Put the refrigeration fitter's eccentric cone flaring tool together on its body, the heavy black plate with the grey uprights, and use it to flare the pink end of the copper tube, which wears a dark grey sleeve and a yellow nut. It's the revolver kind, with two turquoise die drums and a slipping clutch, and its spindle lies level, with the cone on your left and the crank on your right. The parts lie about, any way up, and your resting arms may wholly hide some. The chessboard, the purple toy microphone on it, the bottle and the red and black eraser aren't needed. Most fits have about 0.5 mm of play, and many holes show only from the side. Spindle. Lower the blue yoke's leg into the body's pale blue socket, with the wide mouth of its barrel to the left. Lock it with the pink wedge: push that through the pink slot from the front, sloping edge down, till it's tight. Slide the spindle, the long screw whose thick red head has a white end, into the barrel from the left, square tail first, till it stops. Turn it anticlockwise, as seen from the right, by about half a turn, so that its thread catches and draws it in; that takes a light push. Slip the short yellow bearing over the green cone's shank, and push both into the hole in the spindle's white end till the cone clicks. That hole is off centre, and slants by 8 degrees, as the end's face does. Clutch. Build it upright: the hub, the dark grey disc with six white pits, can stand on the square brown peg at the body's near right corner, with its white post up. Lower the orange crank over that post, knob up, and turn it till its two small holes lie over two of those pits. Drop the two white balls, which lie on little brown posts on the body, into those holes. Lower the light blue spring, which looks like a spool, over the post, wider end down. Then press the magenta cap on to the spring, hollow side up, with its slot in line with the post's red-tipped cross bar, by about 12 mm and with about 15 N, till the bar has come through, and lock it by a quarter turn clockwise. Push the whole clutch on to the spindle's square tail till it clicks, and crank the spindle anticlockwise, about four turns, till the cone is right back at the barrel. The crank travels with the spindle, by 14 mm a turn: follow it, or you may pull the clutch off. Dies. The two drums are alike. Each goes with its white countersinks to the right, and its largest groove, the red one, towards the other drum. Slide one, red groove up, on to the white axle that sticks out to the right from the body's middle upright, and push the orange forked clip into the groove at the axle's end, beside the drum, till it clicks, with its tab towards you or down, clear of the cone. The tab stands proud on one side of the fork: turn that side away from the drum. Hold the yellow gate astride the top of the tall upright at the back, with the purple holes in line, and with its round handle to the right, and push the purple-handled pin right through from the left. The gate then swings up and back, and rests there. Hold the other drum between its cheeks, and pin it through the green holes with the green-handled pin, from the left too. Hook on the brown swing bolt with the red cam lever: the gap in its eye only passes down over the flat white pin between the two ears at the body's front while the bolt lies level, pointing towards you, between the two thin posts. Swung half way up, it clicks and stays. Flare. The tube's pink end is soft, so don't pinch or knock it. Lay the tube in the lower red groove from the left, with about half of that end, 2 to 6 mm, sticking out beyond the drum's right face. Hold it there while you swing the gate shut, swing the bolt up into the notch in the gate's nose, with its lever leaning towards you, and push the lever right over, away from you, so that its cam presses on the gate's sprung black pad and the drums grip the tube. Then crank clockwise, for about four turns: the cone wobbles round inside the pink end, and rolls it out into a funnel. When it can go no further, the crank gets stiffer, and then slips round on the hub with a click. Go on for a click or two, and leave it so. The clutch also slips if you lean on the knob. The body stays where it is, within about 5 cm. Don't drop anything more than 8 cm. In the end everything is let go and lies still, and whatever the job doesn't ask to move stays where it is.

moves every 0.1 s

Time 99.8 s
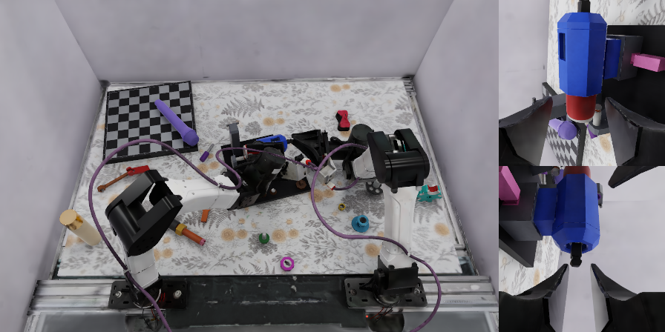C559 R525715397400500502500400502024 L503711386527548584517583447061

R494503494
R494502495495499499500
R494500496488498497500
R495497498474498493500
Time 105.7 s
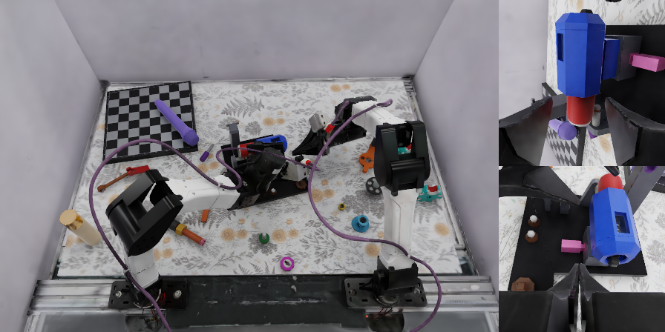C559 R525714386405523481477485596000 L503712386527548584517583447061

R500499501496500499500
R499511505505500501500
R498509513511500502532
R498508518514500502532
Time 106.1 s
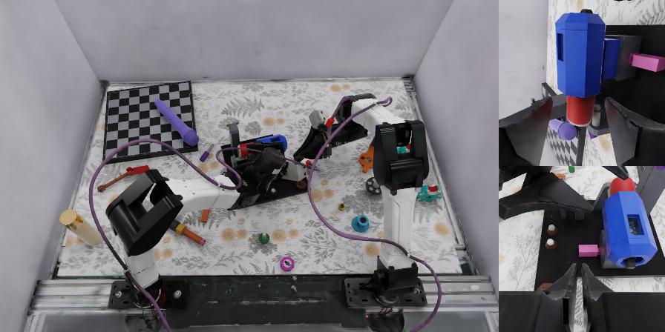C559 R525713382405522478477498597017 L503712386527548584517583447061

R497508519515500502527
R497507520515500502500
R497507520515500502500
R497506519515500502500
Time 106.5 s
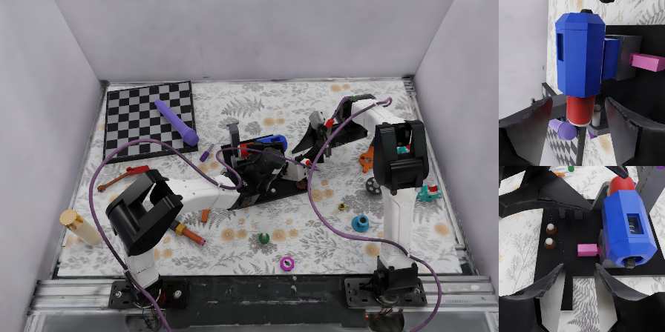C559 R525714383405522479477496597032 L503712386527548584517583447061

R498506518513500502500
R504504517512500502500
R510501517510500501500
R513500516509500501500
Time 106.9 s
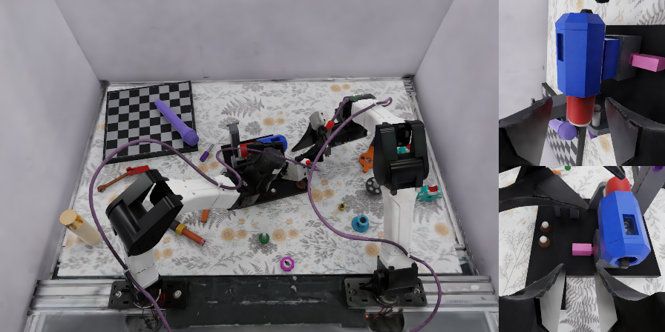C559 R525714384405522479477491597032 L503712386527548584517583447061

R513501515507500501500
R513503514506502499500
R509504512506501499500
R506504511506500499500
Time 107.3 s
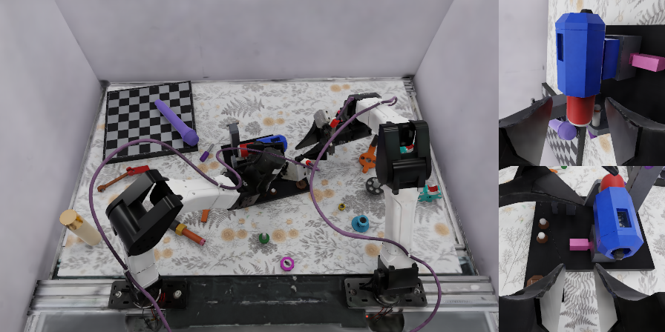C559 R528713385404522481479490597032 L503712386527548584517583447061

R504504511506500499500
R504504511507500499500
R504504511507500499500
R504504511507500499500
R504504511506500499500
R503504509505500499500
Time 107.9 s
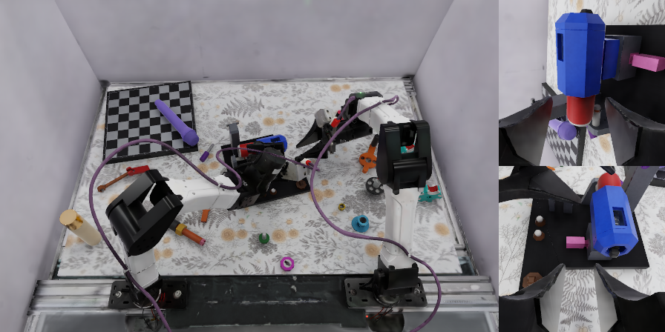C559 R529712387404523482479487597032 L503712386527548584517583447061

R501505506503500500500
R500507502
R499505500
R499503499
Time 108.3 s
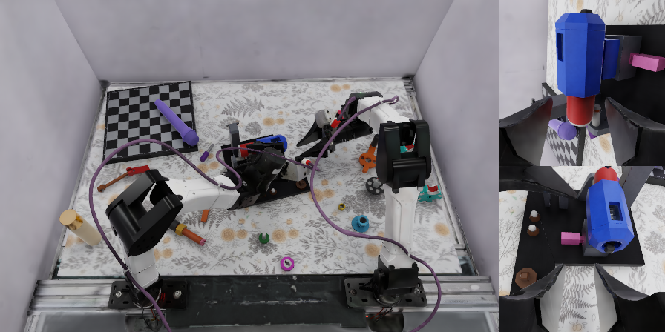C559 R529714388404524483479485597032 L503712386527548584517583447061

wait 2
R500499498
R500500498
R500499498
R500499498
R500499498
R500500498
R500500498
R500500498 L496499501496502499500
R500500498 L491499502493503497500
L485498503486507493495
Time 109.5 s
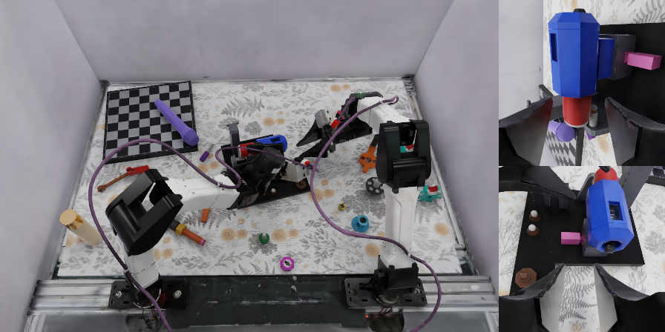C559 R529714388404524483479485597032 L502714386529552581515581443060

L480492504481509488495
L477486502476512484494
L480483499474514481500
L488485496473516480500
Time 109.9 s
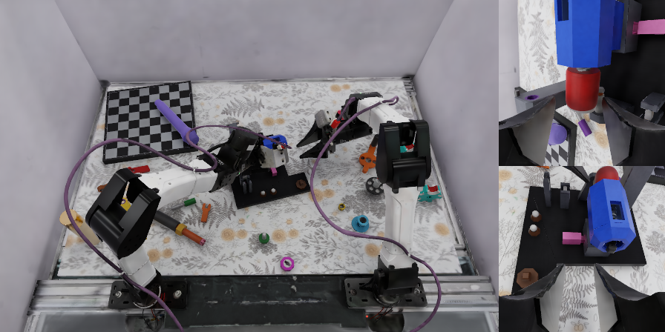C559 R529714388404523483479486597032 L492714389536563569519568429054

L494487495473517480500
L506494495479515484500
L515500496485512487500
L519502495491510492500
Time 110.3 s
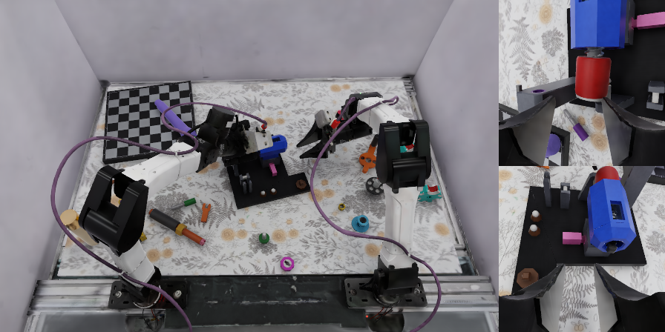C559 R529714388404523483479486597032 L488712392552568551521548415054

L517505494493507495500
L511500496496505496500
L509493499498503496500
L509492500499503496500
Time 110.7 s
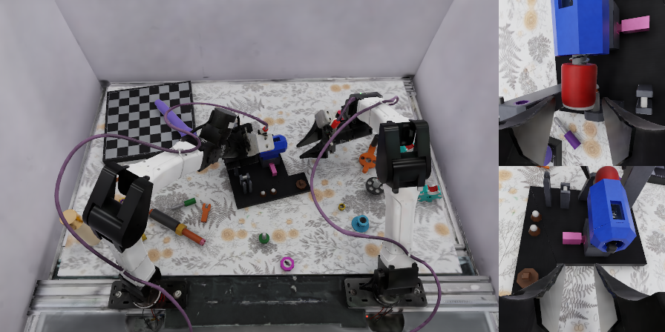C559 R529714388404523483479486597032 L490715390555570546518544412054

L508491501500502497500
L507493501500502497500
L504497500
L502500499
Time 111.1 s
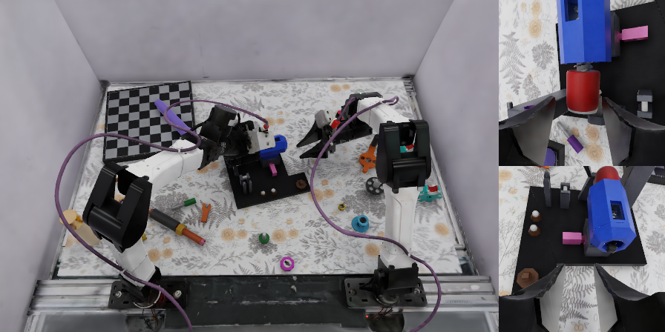C559 R529714388404523483479486597032 L492713391557568546518544412054

hold
hold
hold
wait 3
L501504502499499502500
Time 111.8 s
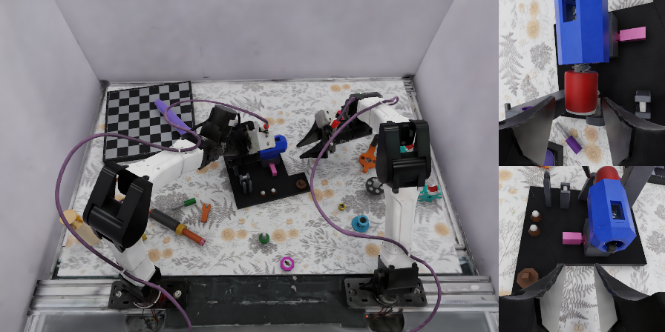C559 R529714388404523483479486597032 L492713391558568545518543412054

L503507502499499503500
L504509503499498503500
L503510501499498503500
L502508502500498504500
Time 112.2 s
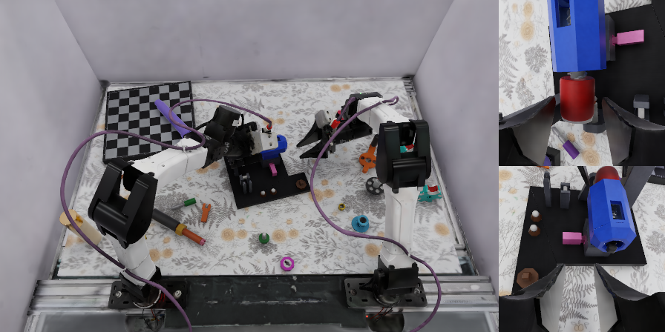C559 R529714388404523483479486597032 L494716391557570543517541410054

L501507504500497504500
L501507505501497504500
L500507504500497504500
L499505503501498504500
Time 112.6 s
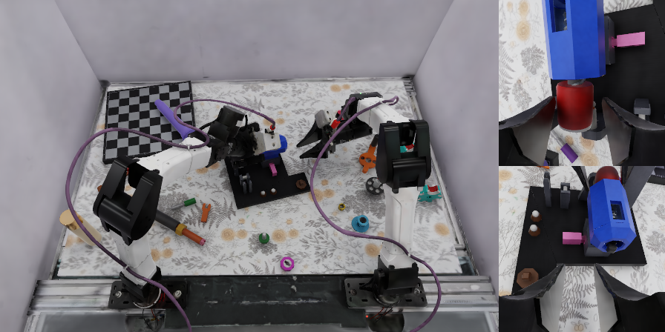C559 R529714388404523483479486597032 L495718392555572543517540410054

L498502503501498503500
L498500502502498502500
L498500501502498502500
L497500501501498502500
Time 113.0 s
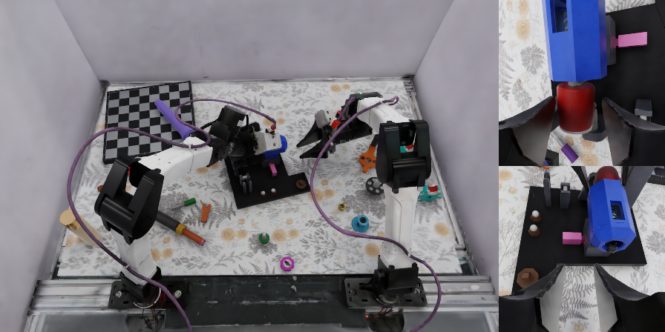C559 R529714388404523483479486597032 L495718392555572543517541410054

L498500501
L498500501
hold
hold
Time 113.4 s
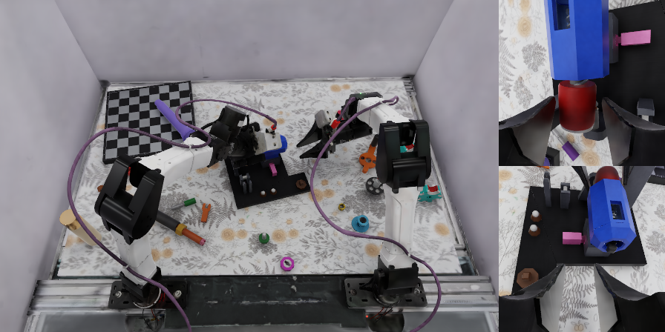C559 R529714388404523483479486597032 L494718392553572544518542411054

hold
hold
L500500499500500500471
L500500499500500500471
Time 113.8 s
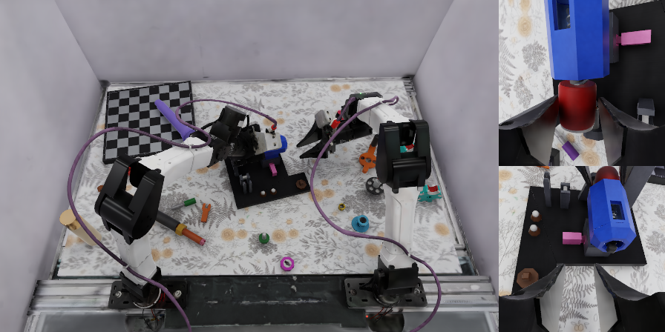C559 R529714388404523483479486597032 L494718392553572545518542411043

L500500499500500500480
L500500499500501500486
L500500499500501500486
L500500499500501500486
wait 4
L501498497500498501490
L502495495499494501490
L503493494499492502490
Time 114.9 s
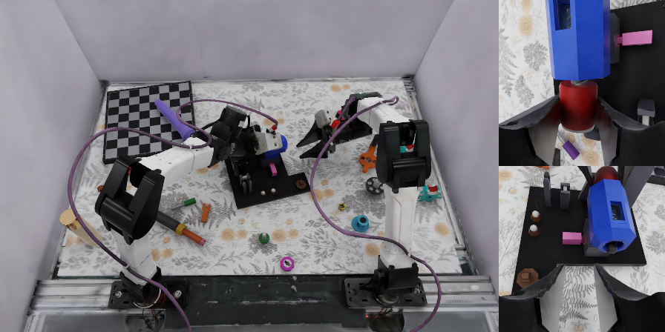C559 R529714388404523483479486597032 L495718392552572546519542411040

L503491493499490502490
L503492495499492502490
L504493497499495501490
L502493499499497500490
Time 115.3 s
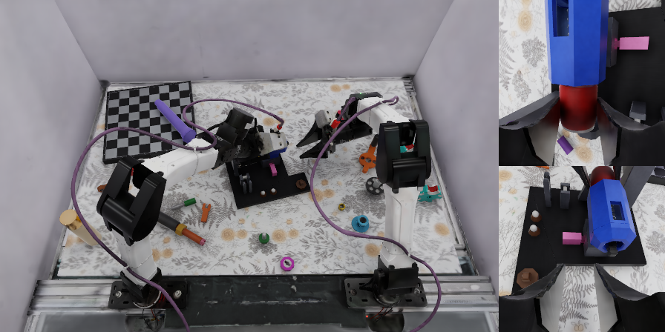C559 R529714388404523483479486597032 L496718391547574548523542412040

L502494500
L502494500
L502494500
L502494501
L502494501
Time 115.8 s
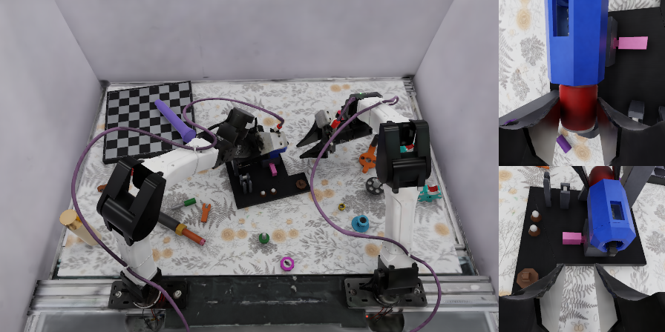C559 R529714388404523483479486597032 L496717391547574548524541412040

L502494501
L502495501
L502495502
L502496502
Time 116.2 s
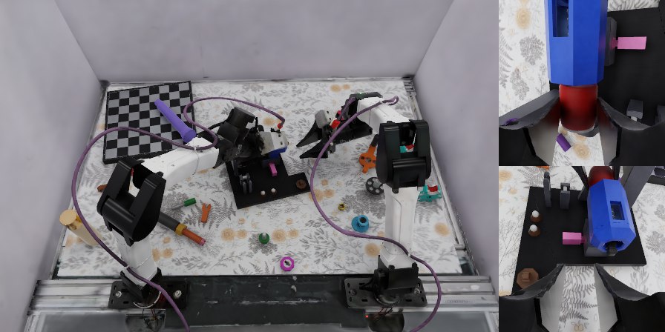C559 R529714388404523483479486597032 L496717390546575547524541412040

L502496502
L502496502
L501497502
L501497502
L501497502
L501497502
L501497502
L501497502
L501497502
L501497502
L501497502
L501497502
L500497502
L500498502
L500497503502499499490
L501496503
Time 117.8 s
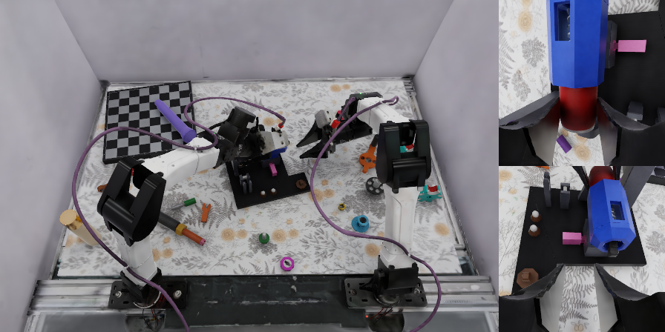C559 R529714388404523483479486597032 L496717391547574548525541412040

L501496503
L501497502
L502498502
L503500502
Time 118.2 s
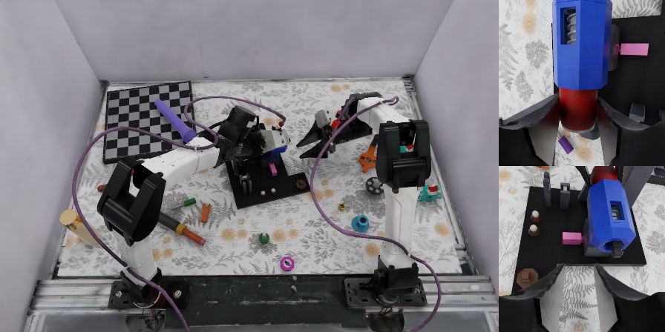C559 R529714388404523483479486597032 L497716391547573549525542413040

L504501502
L506501502
L508501503
L510502504
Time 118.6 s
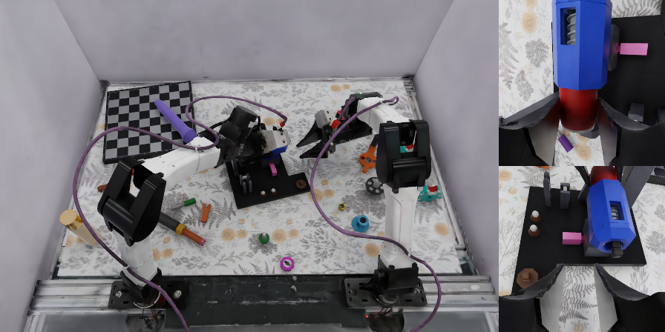C559 R529714388404523483479486597032 L497715391546574549525542413040

L510502504
L510502504
L509502504
L509502504
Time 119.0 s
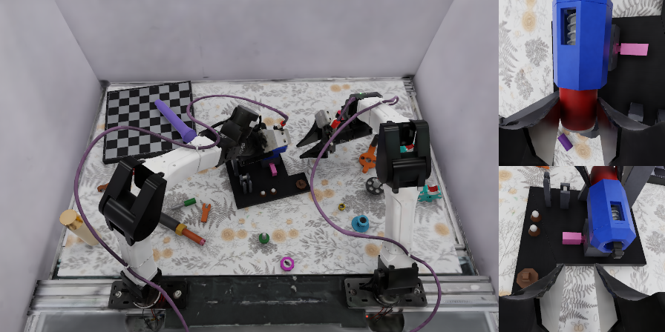C559 R529714388404523483479486597032 L497715391545574549526542413040

L510502504
L510502504
L509502504
L508501504
L508501503
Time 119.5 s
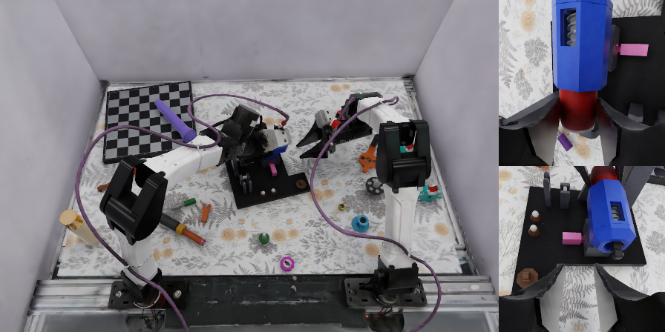C559 R529714388404523483479486597032 L497715391545575549526541413040

L508501503502501498490
L508501503502501498490
L508501504502501498490
L508500503502501498490
L508500503502501497490
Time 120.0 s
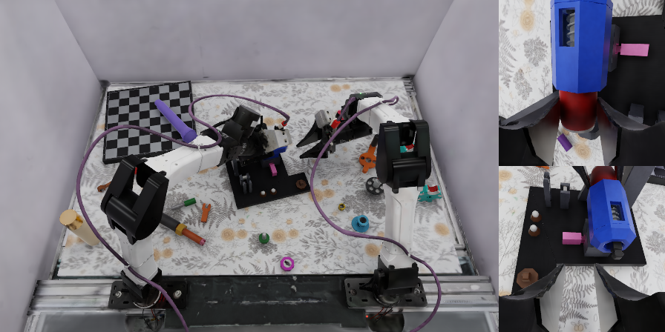C559 R529714388404523483479486597032 L497716391544575549526542413040

L508499503502501497490
L508498503502501497490
L508498503502501497490
L506498503500501497490
L503499503497501497490
L502499502495502497490
L502499501493502497490
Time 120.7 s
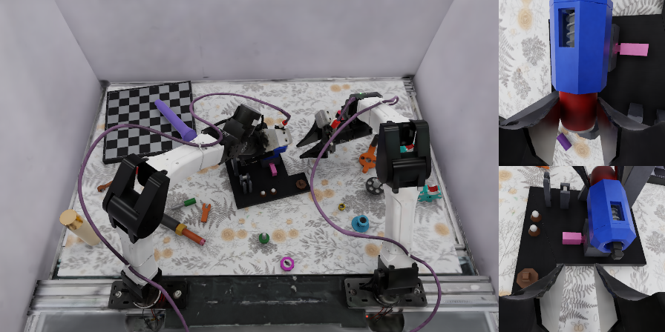C559 R529714388404523483479486597032 L497716391543577547526540412040

L501499500492502496490
L500499500491502496490
L501499499491502495490
L501499499490501494490
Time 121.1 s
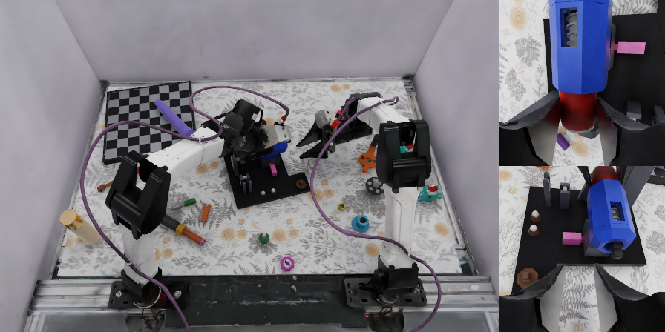C559 R529714388404523483479486597032 L497716392544579542525534409040

L502499499490501494490
L502499499490501494490
L503499499491501494490
L504499499492501494490
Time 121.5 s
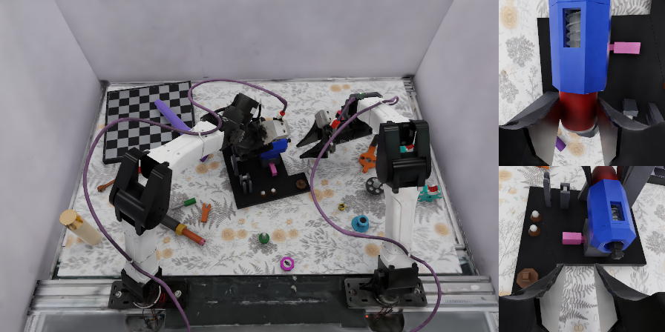C559 R529714388404523483479486597032 L497716392546582535526525407040

L506499500493502494490
L508498500494502494490
L507498500496502494490
L507498500497502494490
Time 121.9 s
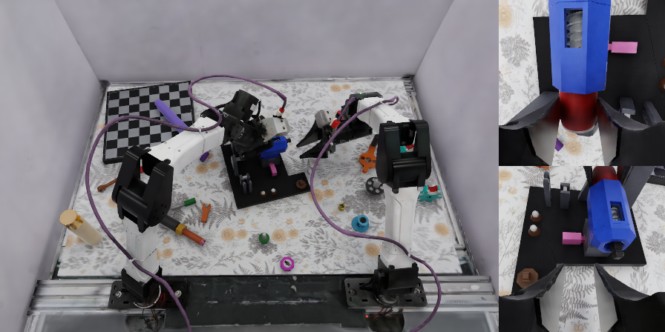C559 R529714388404523483479486597032 L497716392546583532527521406040

L507498501498502494490
L507498501498502494490
L507498501499502494490
L507498501499502494490
